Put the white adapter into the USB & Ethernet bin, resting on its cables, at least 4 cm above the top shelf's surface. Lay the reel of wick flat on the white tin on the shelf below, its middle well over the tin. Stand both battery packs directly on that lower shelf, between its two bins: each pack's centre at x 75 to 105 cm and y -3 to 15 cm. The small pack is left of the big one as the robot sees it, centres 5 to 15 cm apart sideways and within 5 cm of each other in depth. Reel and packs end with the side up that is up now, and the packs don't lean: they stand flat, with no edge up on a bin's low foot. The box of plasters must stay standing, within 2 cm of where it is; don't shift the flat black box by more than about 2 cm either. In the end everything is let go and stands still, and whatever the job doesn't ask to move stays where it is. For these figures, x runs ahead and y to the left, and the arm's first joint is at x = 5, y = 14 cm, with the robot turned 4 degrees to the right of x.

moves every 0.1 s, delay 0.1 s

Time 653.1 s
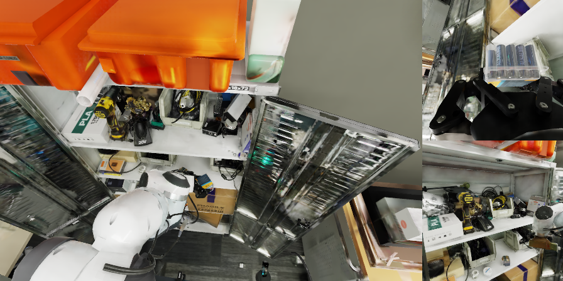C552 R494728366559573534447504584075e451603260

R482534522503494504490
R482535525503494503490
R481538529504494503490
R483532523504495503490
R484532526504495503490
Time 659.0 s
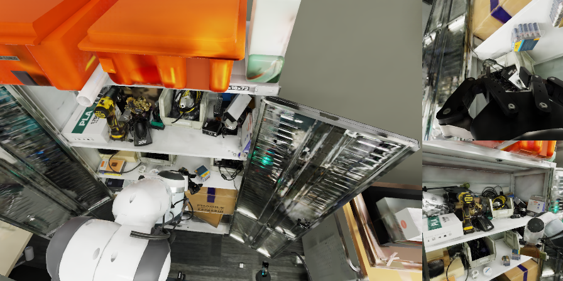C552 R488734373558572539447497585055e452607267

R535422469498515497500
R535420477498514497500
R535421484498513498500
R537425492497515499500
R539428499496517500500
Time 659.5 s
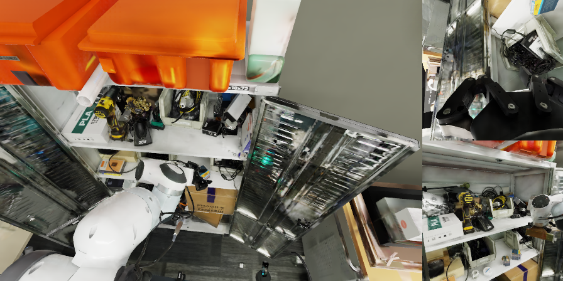C552 R501705365566570528464497593055e447598252

R541441513496520501500
R541454524496522502500
R539477534496522503500
R535497542496520504500
R529511544496517505500
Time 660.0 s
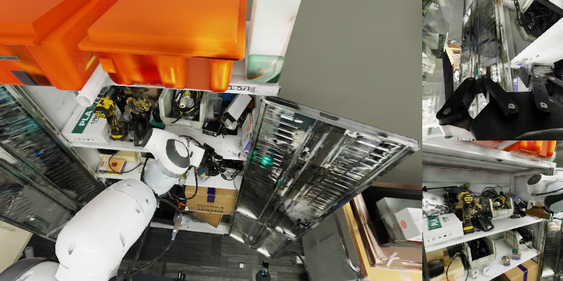C552 R516685369572569510490497599055e447599253

R526518543496513505500
R522518538496510504500
R519515532496508504500
R514513526497506504500
R510510522497505504500
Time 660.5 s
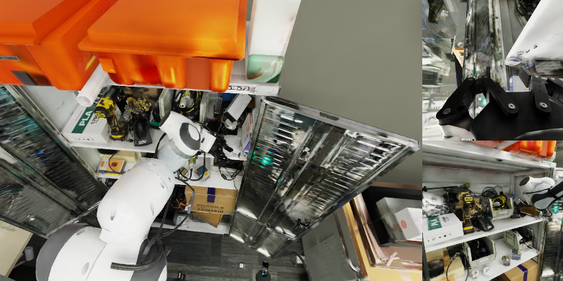C552 R526688379571570501502497600055e453607267

R508509518496503503500
R506508516496503503500
R504509514496502503500
R504509513496502504500
R504509513496502504500
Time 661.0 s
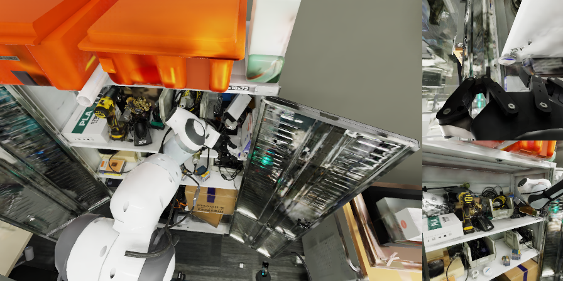C552 R529689383572570499505496600055e456611272

R502508511495502504500
R500508509495501504500
R498508508495501504500
R497507506496501503500
R496507505496501503500
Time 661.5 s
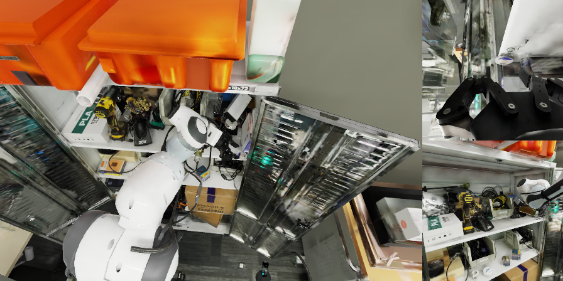C552 R531690385571570498506497600055e457613274

R496507504496501503500
R497505505497500503500
R499503504
R501501502
hold
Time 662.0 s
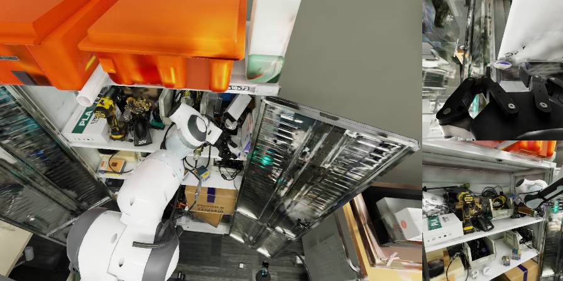C552 R530692386569572495507500600055e457615276

hold
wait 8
R506505499
R511510498
R512510499
R514513500
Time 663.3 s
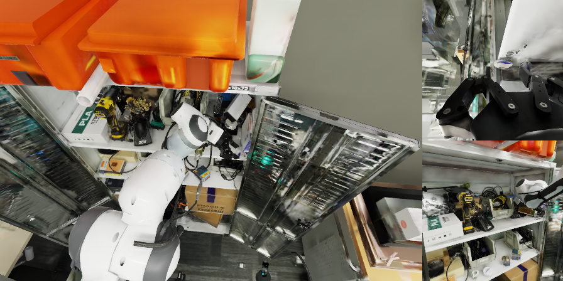C552 R532692385569572494508501600055e457616277

R514513502
R514513504
R513512505
R513511506
R512510506
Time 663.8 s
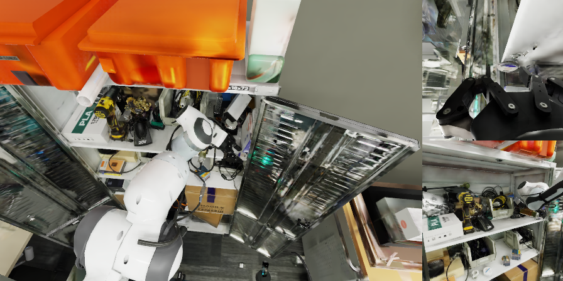C552 R535696384569572493509501600055e458617277

R512509507
R511508507
R511506507
R509505508
R508503508
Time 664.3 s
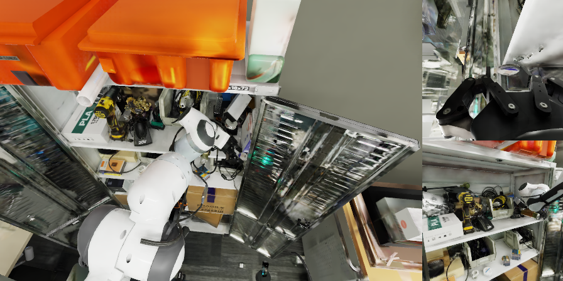C552 R537698383568573493509501600055e459617278

R507503508
R506502508
R506502508
R506502508
R506502507
R506501505
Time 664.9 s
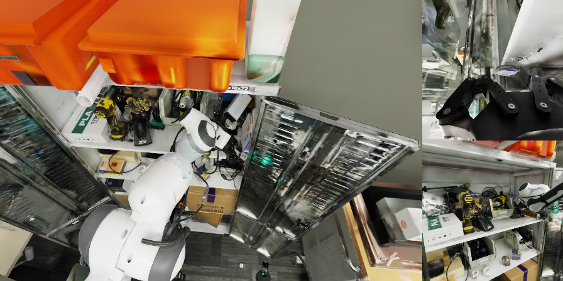C552 R538698384568573495508500600055e460618278

R504501504
R501500502
hold
hold
hold
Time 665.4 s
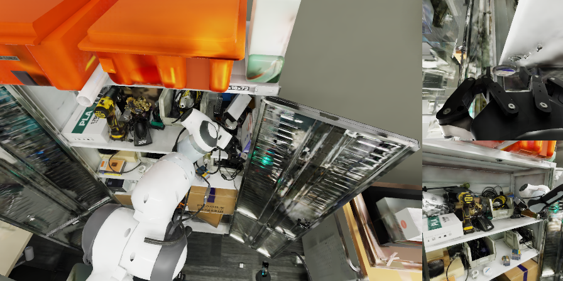C552 R539698386569572495507500600055e460619279

hold
hold
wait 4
R500499499500500500460
R500499499500500500460
R500499499500500500460
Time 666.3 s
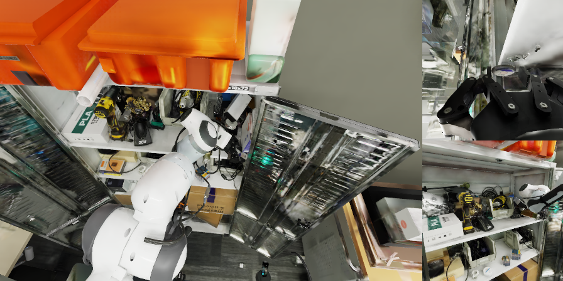C552 R539698386569572496506500600043e460619279

R500500498499501500460
R500500498499501500460
R500500498499501500460
R500500498499501500460
R500500498
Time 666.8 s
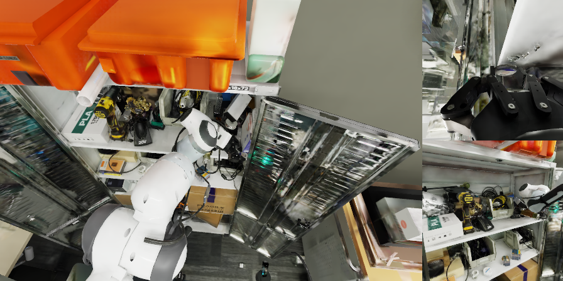C552 R539698386569572496506500600042e460619279

hold
hold
hold
R494496501
R490491501
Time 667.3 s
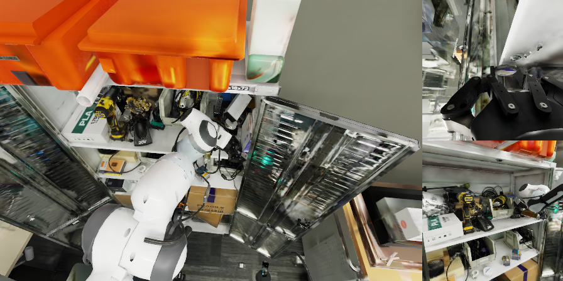C552 R539698385569572494507501600042e460618279

R483483502
R477477502
R481480500
R487487499
R493494497
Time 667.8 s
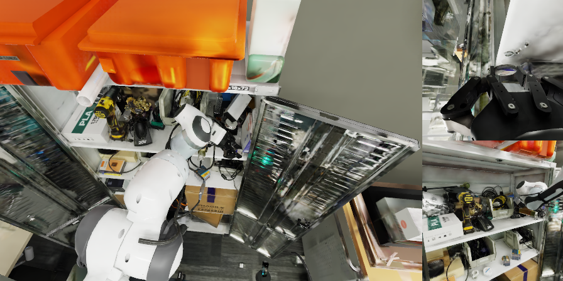C552 R533692387570571495507501600042e458617278

R497500496
R498501496
R498501496
R498500497
R499500497
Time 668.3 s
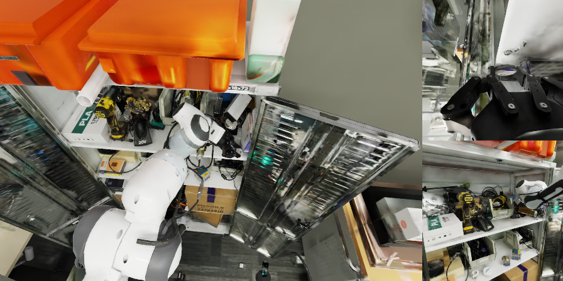C552 R533692387570572494507501600042e458617278

R500499497
R500499498
hold
hold
hold
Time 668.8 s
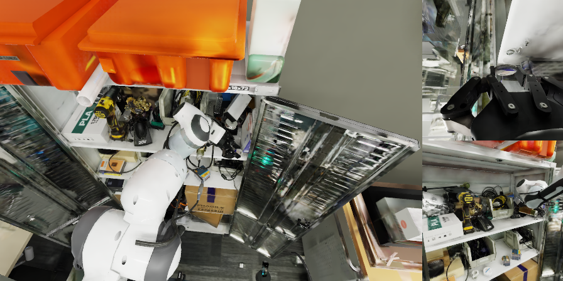C552 R533692385569572494508501600042e457616277

hold
hold
hold
hold
hold
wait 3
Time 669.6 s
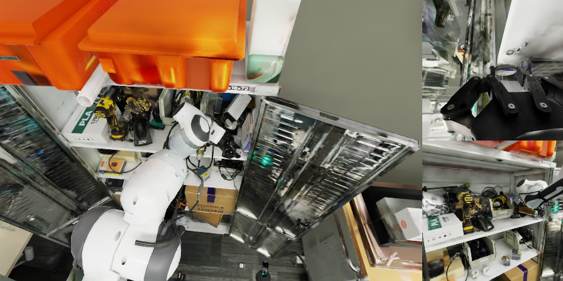C552 R532692386569572495507501600042e457615277

hold
R488498500500498500490
R476495500500497500490
R464492495500495500490
R456488489500495500490
R453487484501495500490
R454488476501494500490
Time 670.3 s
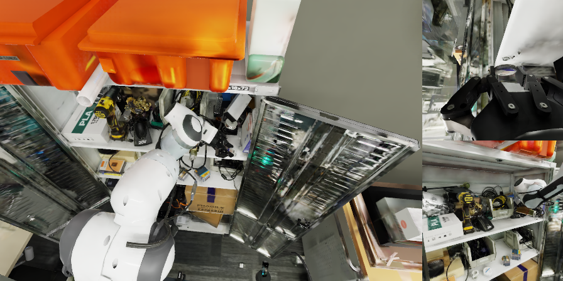C552 R521690386569572498500502600042e453611273

R456490470502494500490
R457492466502494500490
R467494470502496500490
R465497471502495500490
R463501473502494500490
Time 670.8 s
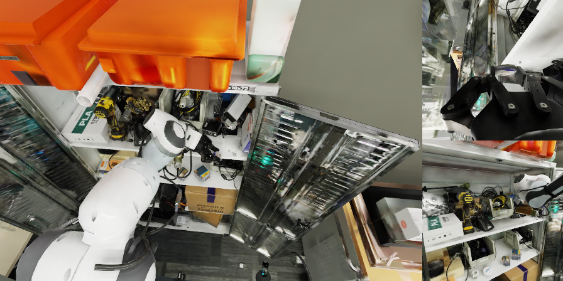C552 R507687378568573504491502600042e447603262

R458503473502493500490
R465502477502495499490
R464504481503494499490
R462508484503493498490
R459511486503492498490
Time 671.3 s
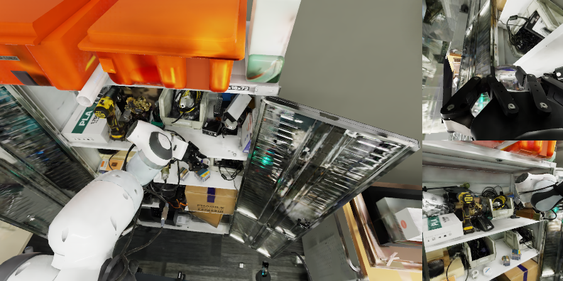C552 R493690370566575511481502598042e443598253

R467508489503493497490
R468511493503493497490
R468514497503492496490
R465518500503491496490
R471515502503493497490
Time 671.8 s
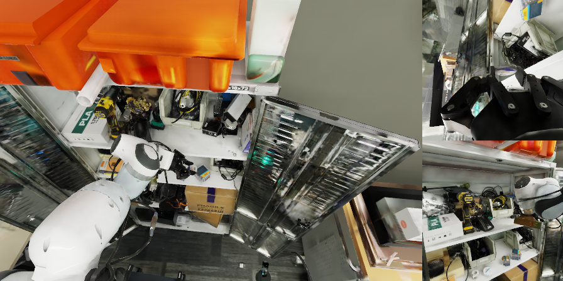C552 R479698367564575518470502596042e440597249

R472517505504493497490
R472519509504492497490
R469524512504491497490
R474521512503493497490
R472524514503493497490
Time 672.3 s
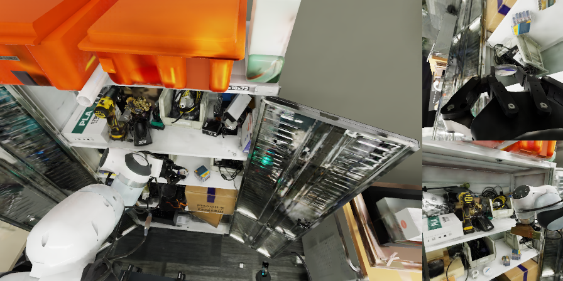C552 R468706367563574525460502592042e438597251

R471526516503492498490
R467530518504491498490
R473525516504493498490
R472526517504493498490
R470526518503492499490
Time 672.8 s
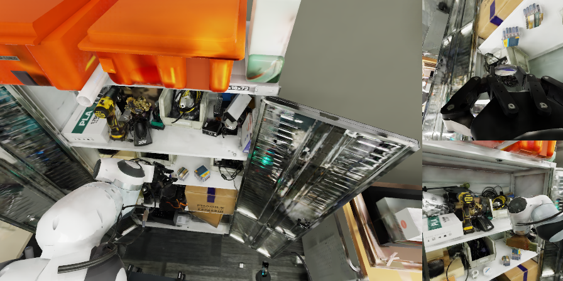C552 R457716369561573532451502587042e438599256

R466529520503491499490
R471524519504493499490
R471525522504493499490
R469526526504492500490
R466529529504491500490
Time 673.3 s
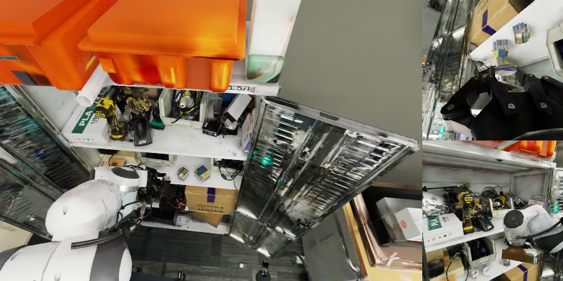C552 R447726371558573538442503582042e437602263

R471524527504493500490
R471526530504494501490
R469527533504494501490
R467530536504493501490
R471525533504494501490
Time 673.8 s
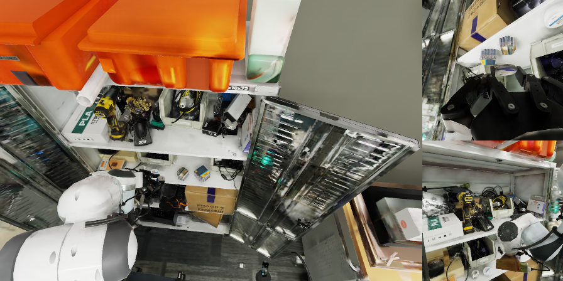C552 R437736377554573543435503576042e437608272

R471527535504495501490
R471527538504496501490
R469528540504496501490
R473525537504497501490
R477523536504497501490
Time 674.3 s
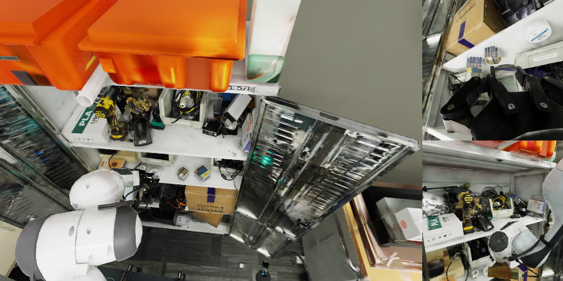C552 R427746384550574546430503571042e435615281

R481519535504498500490
R484516533504499500490
R485513530504499499490
R487511527504499499490
R490509525504499498490
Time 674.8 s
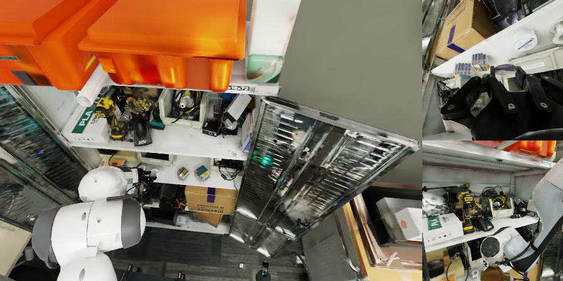C552 R422752391547575547429501570042e434622288

R492507523504499498490
R493506521504500498490
R493505520504500498490
R493505520504500498490
R494503519504500498490
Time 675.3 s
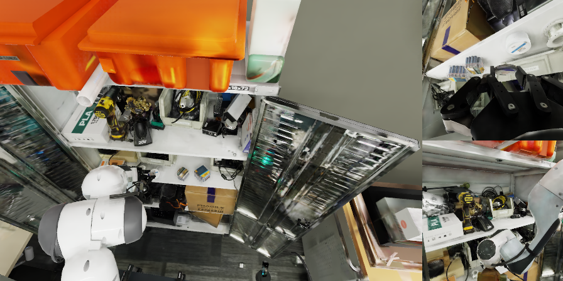C552 R420755394547575547428501570042e433626290

R496502517503500498490
R498500515503500497490
R499500513503500497490
R499499512503500497490
R499499512503499498490
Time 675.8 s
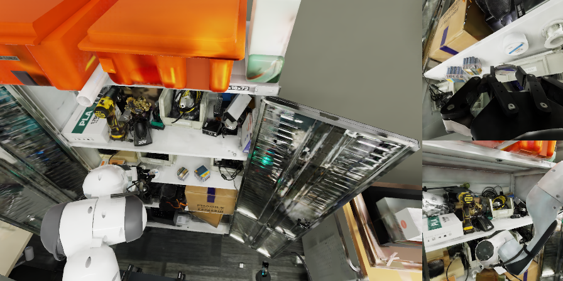C552 R419755395547574548428501570042e432627292

R498500510503500498490
R499500507
R498501504
R498500501
hold
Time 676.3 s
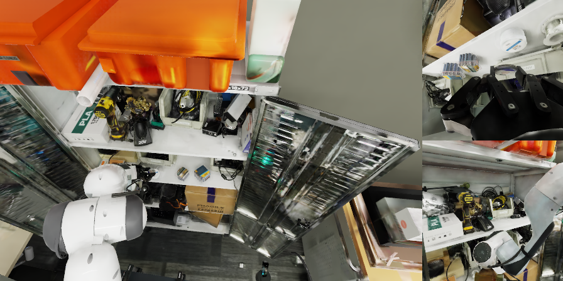C552 R419755398549572550428501569042e432629293

hold
hold
hold
hold
hold
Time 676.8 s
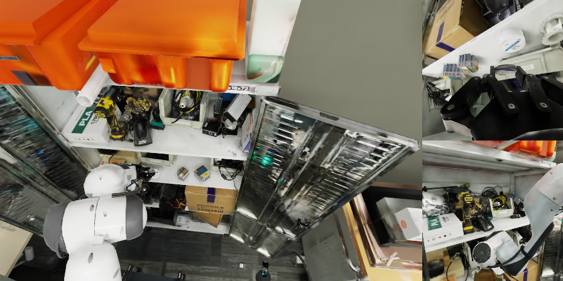C552 R419755398549572550428500570042e432630293

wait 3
R500510507499494500490
R499519514499490500490
R498527518499487501490
R499531519499488502490
R499530519499491502490
R498526517499493502490
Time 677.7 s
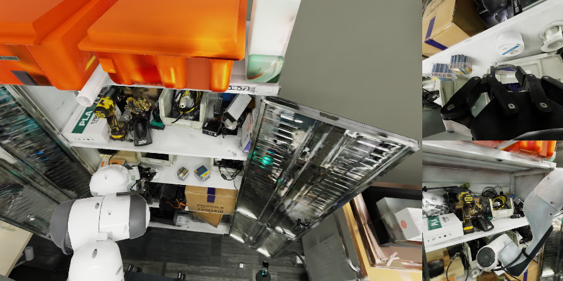C552 R419761402544571555421501561042e433633295

R496521516499494502490
R495517514499495502490
R496515512499495502490
R497514511499496502490
R498515510499496502490
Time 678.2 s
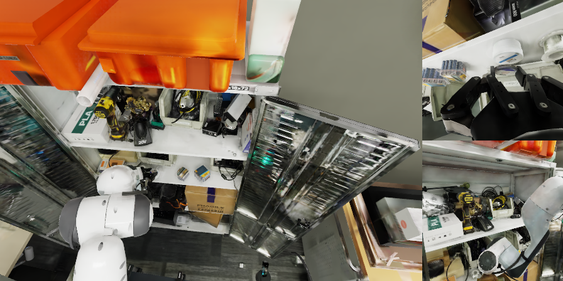C552 R418766404541571557418501558042e434638298

R499513509499497502490
R499512508499497502490
R499510507499497502490
R498508506
R498507506
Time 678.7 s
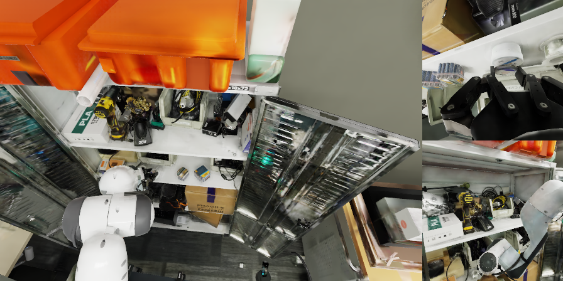C552 R418768405540571557418501557042e434640299

R499506506
R499506505
R500505505499498501514
R499504503499499500512
R499502502500499499512
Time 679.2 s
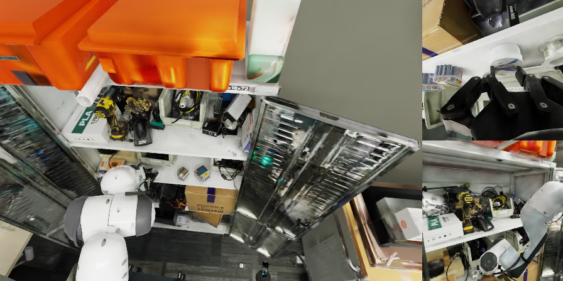C552 R418770407538572557417499556047e434641299

R498501501500499499506
hold
hold
hold
hold
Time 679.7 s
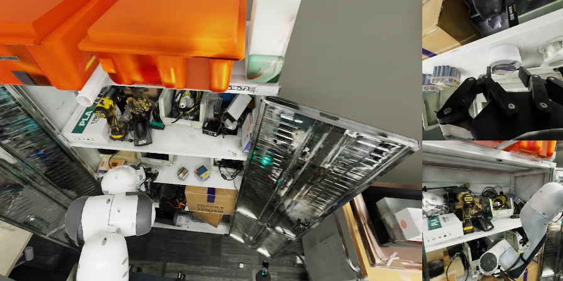C552 R418770407538572558417500555054e434642300

hold
R502499499
R501499499
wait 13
R498491494
R494484489
R489471481
R485461473
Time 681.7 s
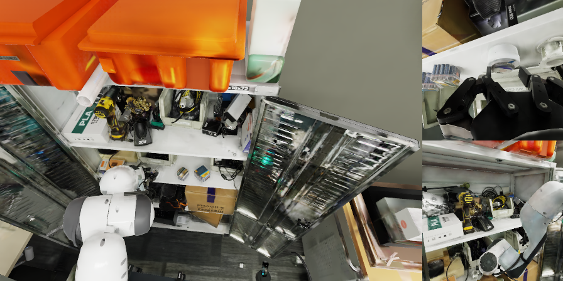C552 R416768406538572558416500554054e433638298

R484454463
R484450455499503500500
R491456449499503500500
R498464446499503500500
R504473448499503501500
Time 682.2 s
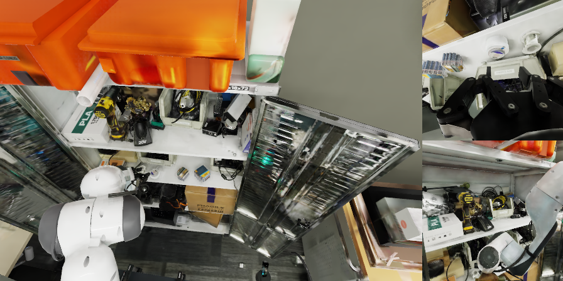C552 R409752395537571559415500553054e431625290

R507483460499504501500
R507487466499504501500
R505490471499503501500
R504492473499503501500
R503492476500503501500
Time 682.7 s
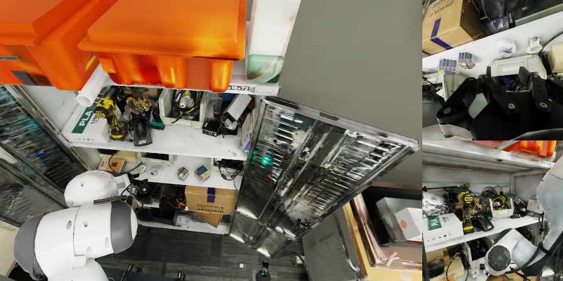C552 R411748383538572558416501554054e431616282

R502493480500503501500
R502493483
R501493485
R501494486
R501494487
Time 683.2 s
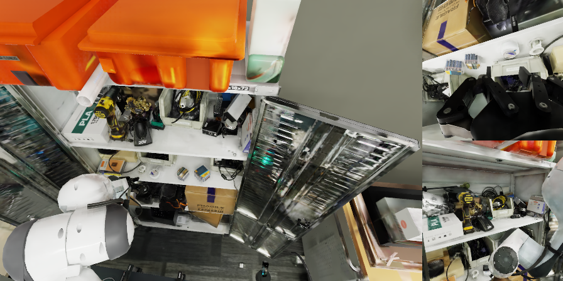C552 R412746378539572558416501554054e431613278

R501494488
R500495491
R500496494
R499497496
R499497497
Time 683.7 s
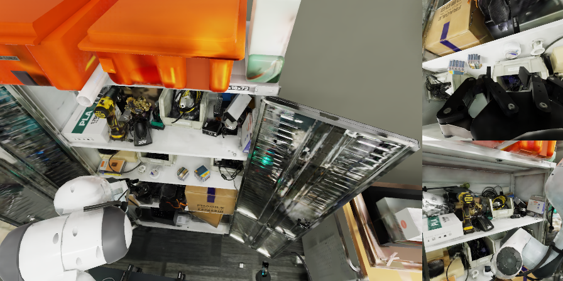C552 R413745375539572558416501554054e431611277

R499498497
R499498498
R499498498
R500499498
hold
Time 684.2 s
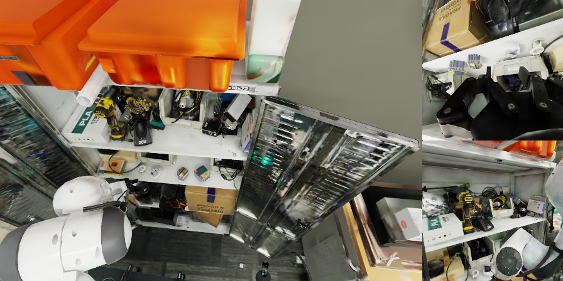C552 R412745375539572558417501555054e431611276

hold
hold
hold
hold
hold
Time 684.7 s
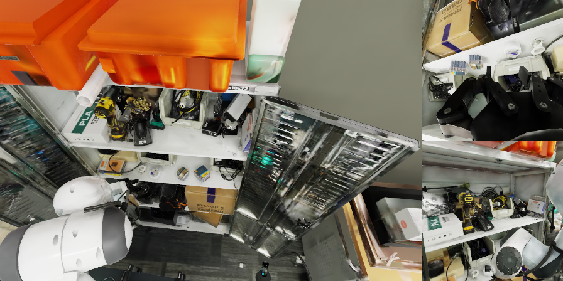C552 R412745375539572557417500556054e432611276

hold
hold
hold
hold
hold
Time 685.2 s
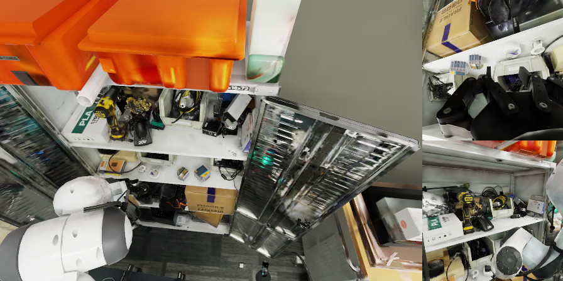C552 R412745375539572557417500556054e432611276

hold
hold
hold
hold
hold
